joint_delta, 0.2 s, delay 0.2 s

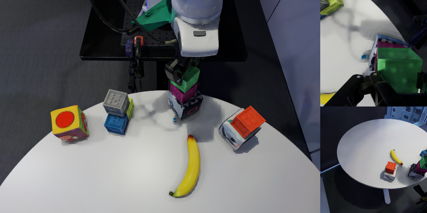R joints 5 -8 2 -165 1 158 -40, 351 41 163, 1 0 -100, -73 68 0, 49. Camera 673 -19 615, -45 -1 -89, -2 100 0

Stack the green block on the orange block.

R510452510525508423519460
